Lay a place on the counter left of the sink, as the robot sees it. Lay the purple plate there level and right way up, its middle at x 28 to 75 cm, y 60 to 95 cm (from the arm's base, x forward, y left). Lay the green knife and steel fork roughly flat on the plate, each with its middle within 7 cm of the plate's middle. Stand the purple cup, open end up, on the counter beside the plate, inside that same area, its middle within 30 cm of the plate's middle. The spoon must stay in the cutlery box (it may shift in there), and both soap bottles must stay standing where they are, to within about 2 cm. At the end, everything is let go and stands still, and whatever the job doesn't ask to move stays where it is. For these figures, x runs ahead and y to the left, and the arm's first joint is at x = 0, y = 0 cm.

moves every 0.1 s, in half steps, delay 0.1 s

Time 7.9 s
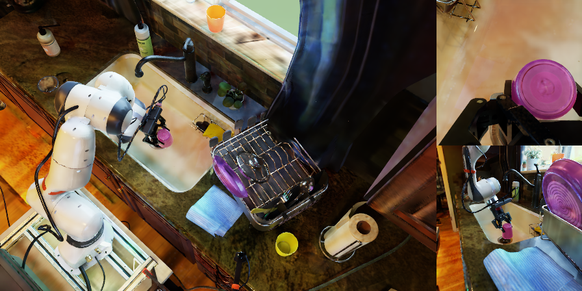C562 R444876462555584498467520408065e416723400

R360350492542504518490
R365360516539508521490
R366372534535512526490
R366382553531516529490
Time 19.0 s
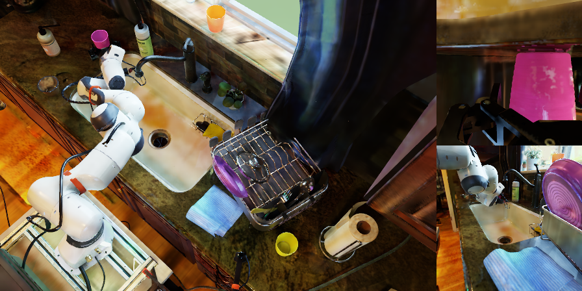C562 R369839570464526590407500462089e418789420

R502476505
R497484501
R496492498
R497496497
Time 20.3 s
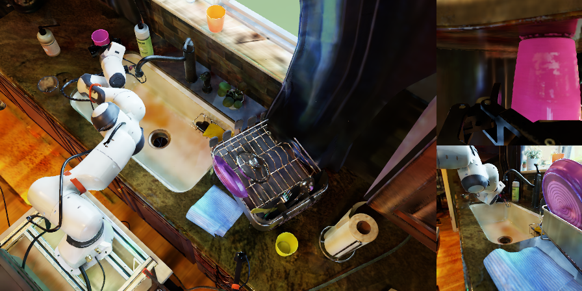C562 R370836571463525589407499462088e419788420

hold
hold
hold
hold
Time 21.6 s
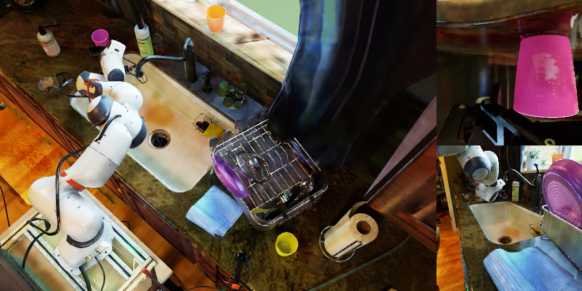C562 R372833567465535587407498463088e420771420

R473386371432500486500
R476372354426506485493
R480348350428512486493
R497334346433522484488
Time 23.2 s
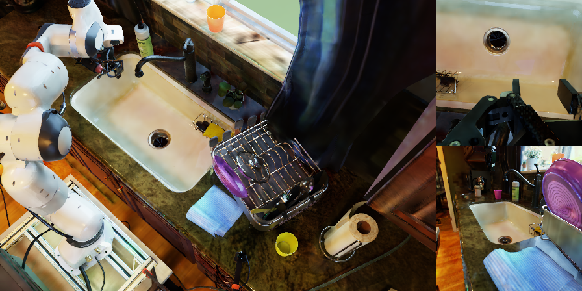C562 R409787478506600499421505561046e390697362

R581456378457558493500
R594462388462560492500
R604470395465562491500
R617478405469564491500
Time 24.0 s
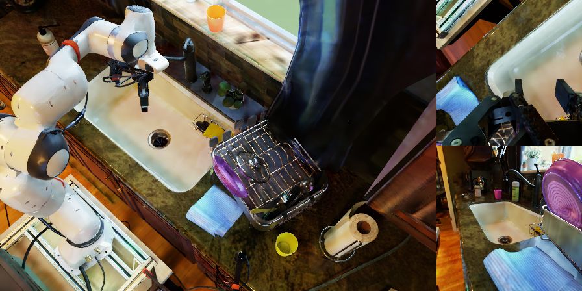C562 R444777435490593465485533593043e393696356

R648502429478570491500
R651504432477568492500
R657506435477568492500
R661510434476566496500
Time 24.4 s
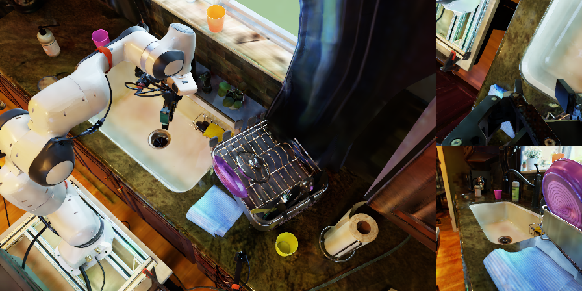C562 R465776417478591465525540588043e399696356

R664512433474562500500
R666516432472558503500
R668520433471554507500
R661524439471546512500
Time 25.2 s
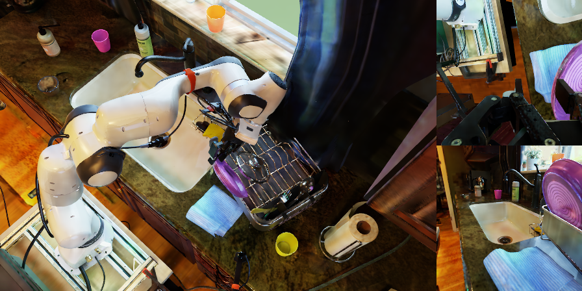C562 R505776383451582471568557547043e430708363

R574528515488508508500
R553526529491500505500
R535524539496496505500
R525522543497494503500
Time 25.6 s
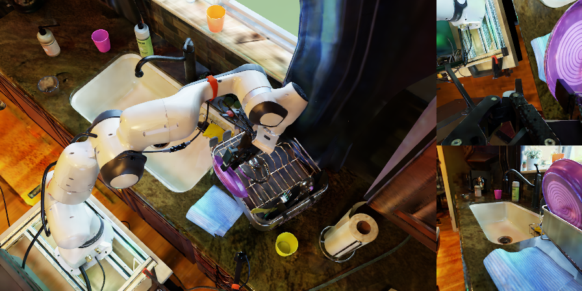C562 R514777378446578470569562538043e441717366

R519524541499494502500
R516524539499494502500
R514526539499492502500
R513526536499494502500
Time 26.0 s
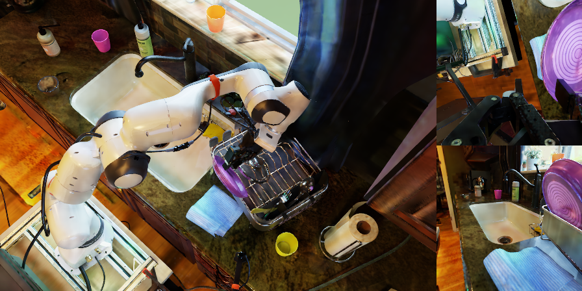C562 R515777380446578470569562538043e443719367

R512522527
R509514515
R507504503
R503496497
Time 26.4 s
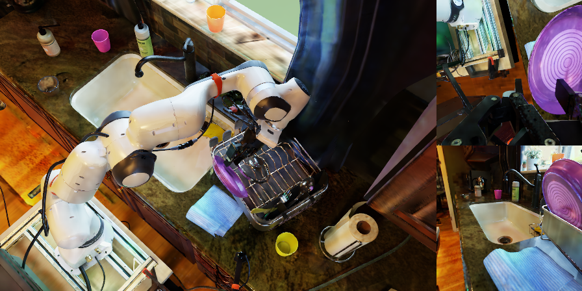C562 R516781384445577469567563539043e446722369

R501492494
R499492493
R497496492
R497498492
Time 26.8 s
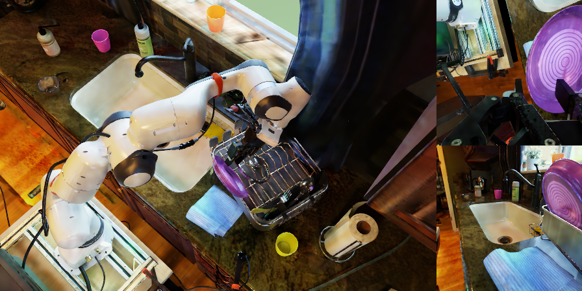C562 R517780385446578469567563539043e446723369

R497498492
R496498494
R496498494
R495498496
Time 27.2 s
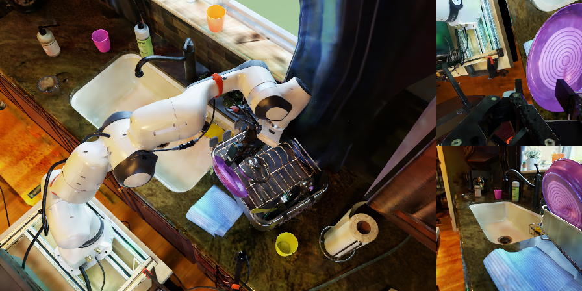C562 R517780384446578469568563539043e446723369

R494500498
R494500498
R496500498
hold
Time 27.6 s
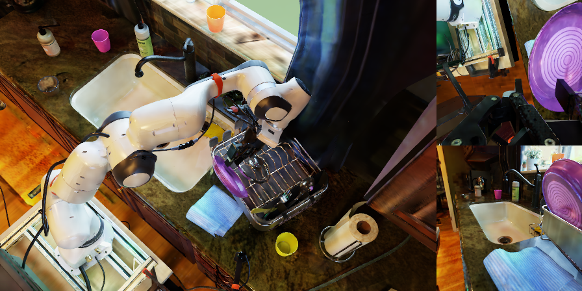C562 R516780384445578468567563538043e446722368

hold
hold
R503504503
R503504503
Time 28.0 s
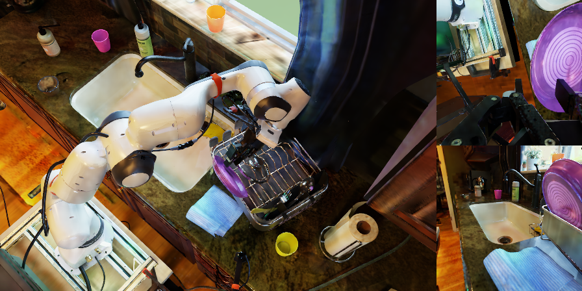C562 R516780383445577468567563538043e445722368

R500508500500498500500
R494512498
R483522493500494500500
R474530489500494500500
R463538484500492500500
R456542481500492500500
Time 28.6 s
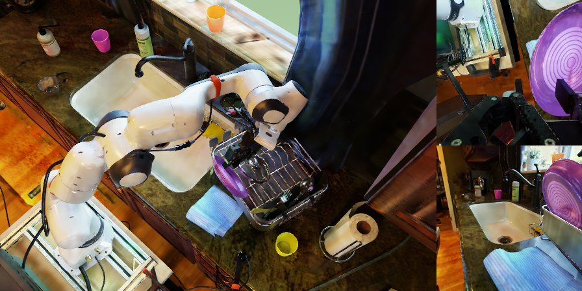C562 R514783382445577467567564539043e444720368

R459540480502494501500
R462534482
R472524484
R481516488
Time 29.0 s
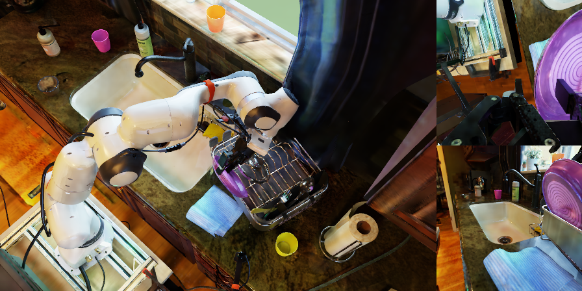C562 R509789380445576466565565540043e439715366

R491508492
R497502497
R501500498501498498460
R504500500501498498460
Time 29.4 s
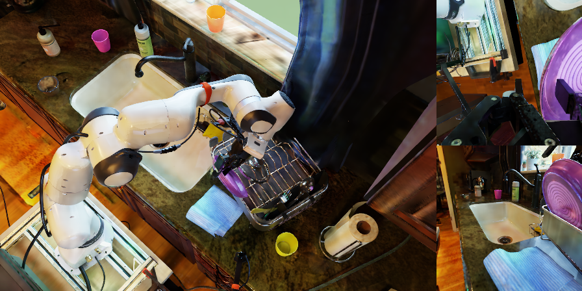C562 R507791379445576466565565540042e437713365

R504500500501498498460
R504500500501498498468
R503500499500498500477
R503500499500498500486
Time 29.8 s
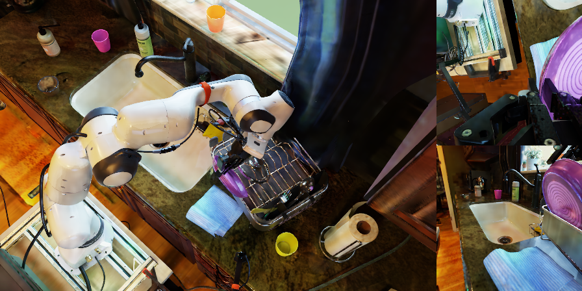C562 R507791379446577466565564541009e436713365

R500500500500500500495
R500500500
R496494498
R495486496
R488468493
R483448488
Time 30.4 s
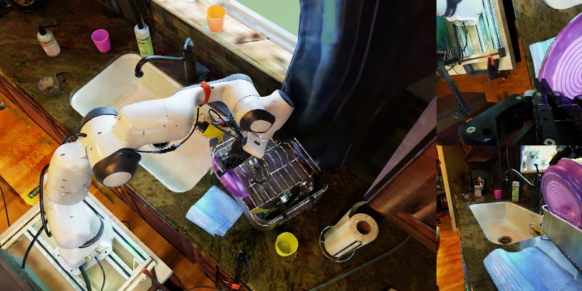C562 R507791379447577466565563541003e436712365

R478420486
R474398484
R479390489
R486392492
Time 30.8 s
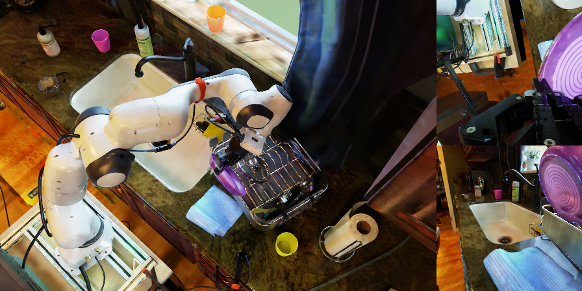C562 R505781377447577466566563541003e433710364

R493414495
R499436497
R503462499
R504480500
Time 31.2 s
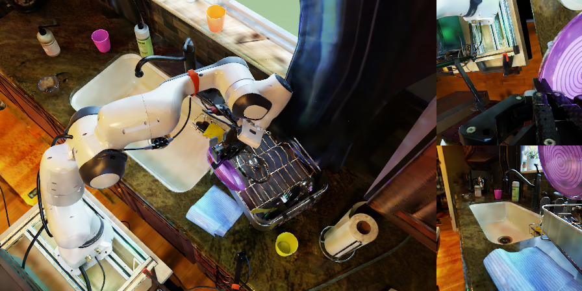C562 R503769376448578466566562542003e430708362

R504490500
R504492500
R504492502
R506494502
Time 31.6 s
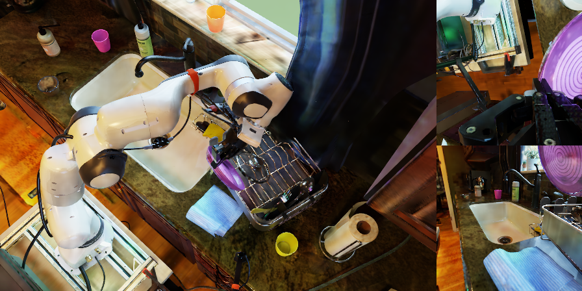C562 R503767376447578466566563541003e431708362

R507498503
R506500502
R504502502
hold
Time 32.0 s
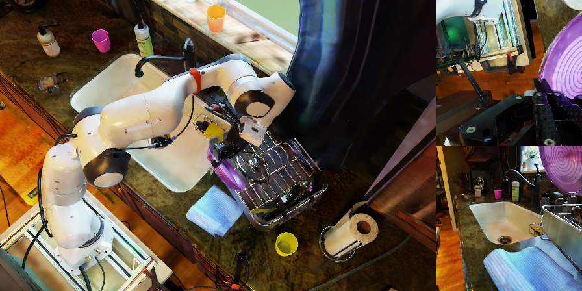C562 R503767377446577466565564541003e432709363

hold
hold
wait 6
R489498506503496499497
R479498513505494498497
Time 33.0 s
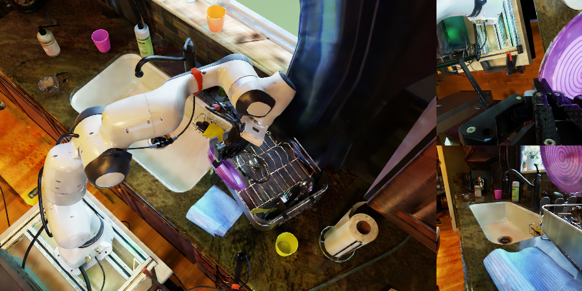C562 R504767377446577466565564541003e433710364

R456496531509488493497
R435496546514484488497
R405500568521476483497
R381506584526470481497
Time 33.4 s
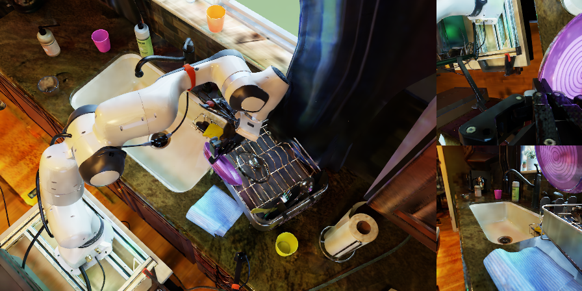C562 R500766381449578464563562546003e427707363

R353520600528462481497
R337532606528458481497
R328552607525454487497
R329566605522454490497
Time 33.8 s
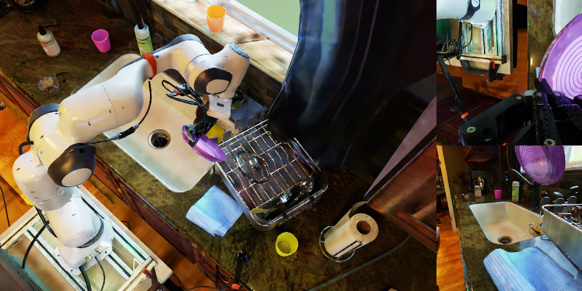C562 R482767396462586464556552565003e410699358

R333580600518452493497
R340590599517452496497
R346592599516450498497
R350590601513450499497
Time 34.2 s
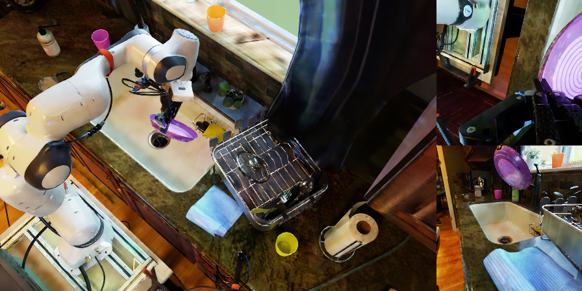C562 R458776413475589462537546581003e396695354

R352588602513450499497
R353584604513450501497
R354582607514452502497
R357582610514452504497
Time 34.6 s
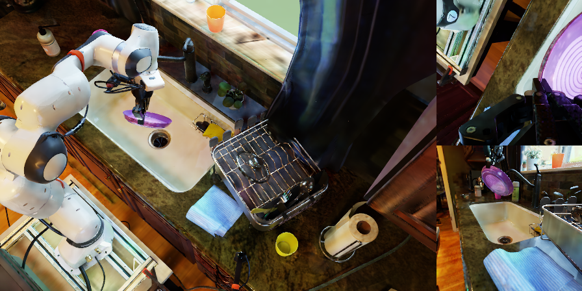C562 R435789429486590459513543590003e392695355

R364582620517454505497
R369584629520456509497
R375582640525458513497
R380578648530462517497
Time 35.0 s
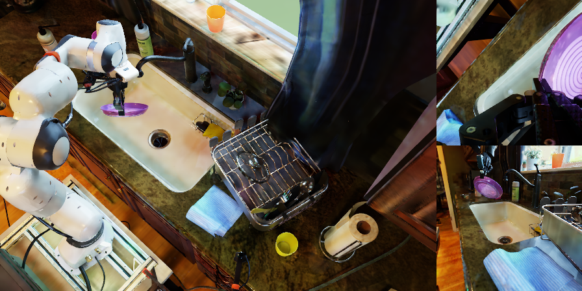C562 R414800445496593464489536593003e391696360

R387572661535466519497
R393566672538468523497
R397564680542470524497
R395562683545472528497
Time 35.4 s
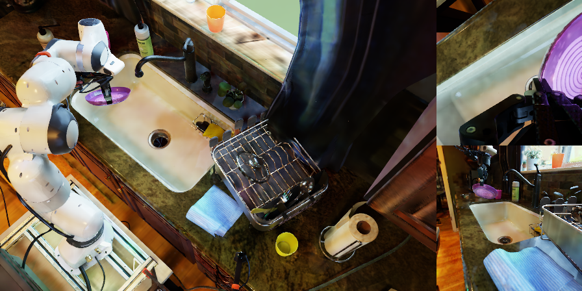C562 R398811466497598479467518593003e393699369

R392564684545472528497
R391566682545472528497
R389572677545474526497
R384578672545474526497
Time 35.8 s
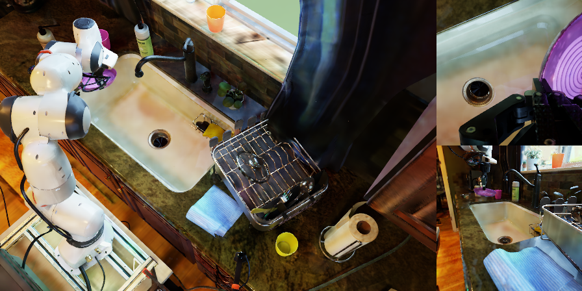C562 R383820491488599501451494587003e397704382

R389582657543478523497
R395584644540480519497
R412580619533484514497
R424576600530488511497
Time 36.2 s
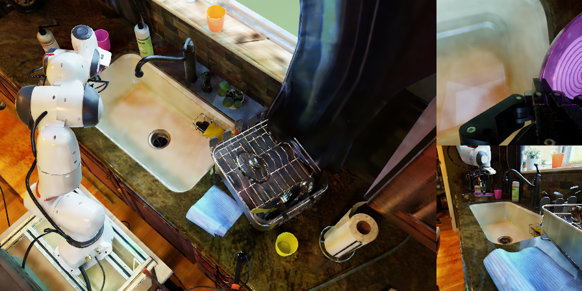C562 R367832511478596519441472576003e400714396

R447564577523494508497
R463552560517496505497
R483536545511500505497
R495524533507502503497
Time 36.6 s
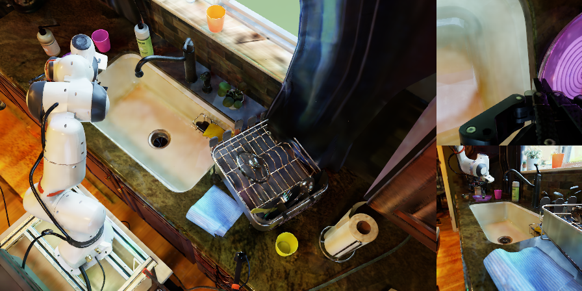C562 R358843519473593526438463569003e400723406

R502514527506504502497
R504508521506504501497
R501506518
R500504515
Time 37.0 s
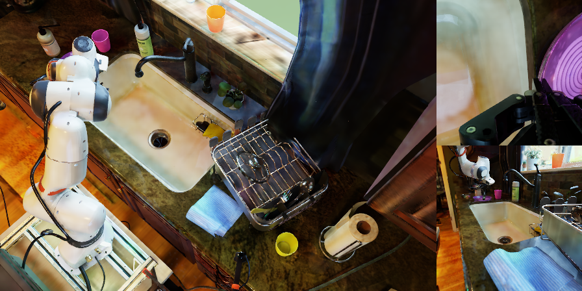C562 R358845521473592528438461568003e401726408

R501504513
R501502513
R503502512502504501523
R502502512502504501523
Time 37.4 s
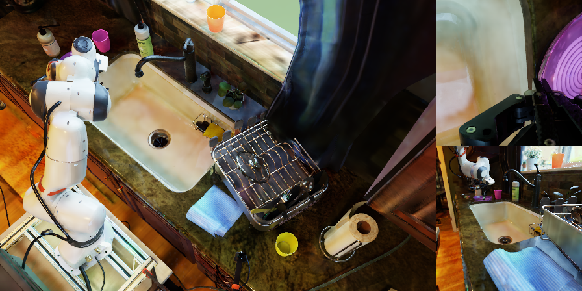C562 R358845522473592529437461567003e401726408

R501502509501504503522
R499500506499504502513
R499500502499504502505
hold
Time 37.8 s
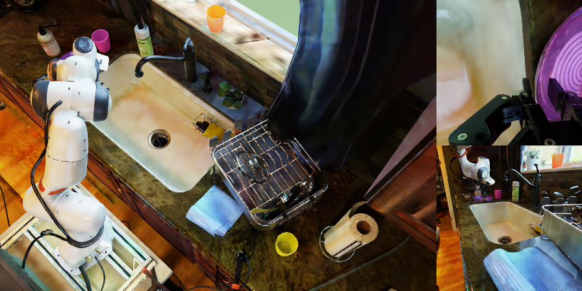C562 R358846523473592530438460568026e401727409

hold
hold
hold
hold
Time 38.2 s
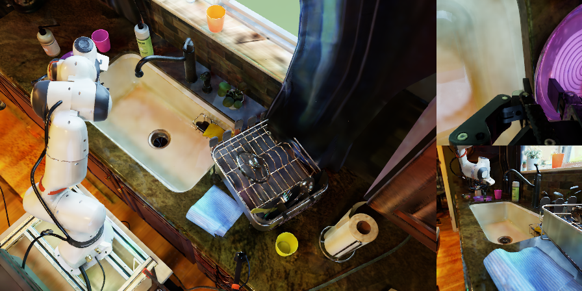C562 R358846523473592530439460569026e401727409

hold
R502492496
R503486493
R511472479497498497500
R521460466493496495500
R538442436486494487500
R556432404477492482500
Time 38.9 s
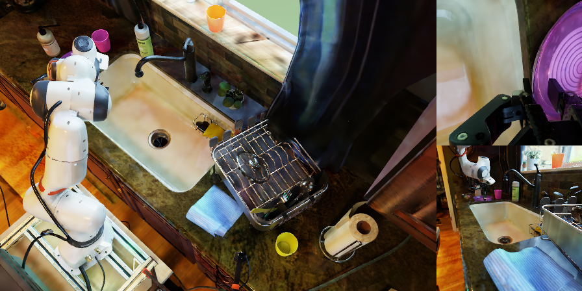C562 R359844523473592529439460569026e400725407

R576422369470488474500
R589416343463486469500
R607418322460486467500
R618422311460488467500
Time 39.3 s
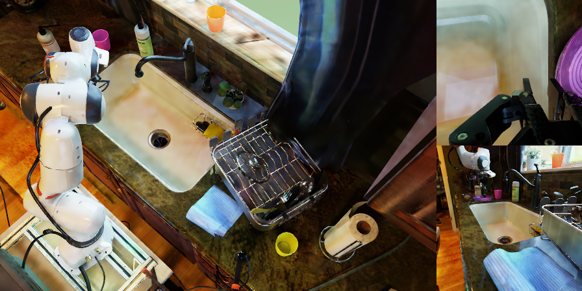C562 R368835510482597515432477570026e400716398

R632428311462492473505
R639434314466494479505
R646438323471500487507
R647440330474506495500
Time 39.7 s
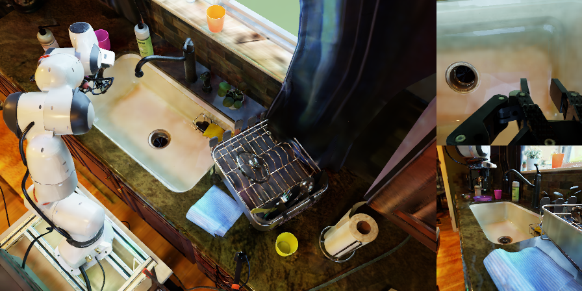C562 R386825488496600497430500571032e397705383

R645440336479510504500
R639440340481514509500
R634440344484514513500
R628440348484514513500
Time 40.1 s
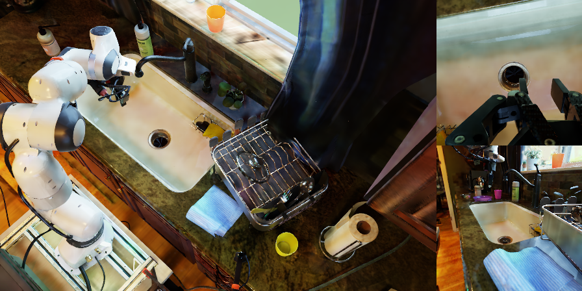C562 R411817467498599485436510576034e396699370

R625442351486514513506
R621442356487516516506
R617444359487516516508
R618444361487516516500
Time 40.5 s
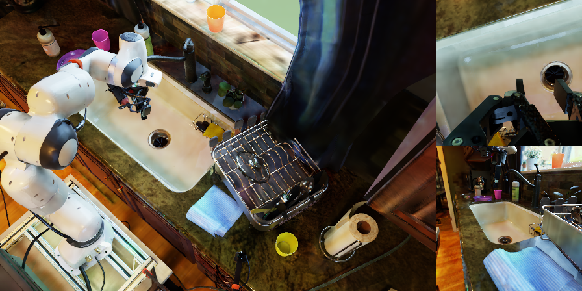C562 R435809447494597477445516582041e395696361

R619444366487514514500
R626442369487512514500
R629444373488510512500
R632446376491508511500
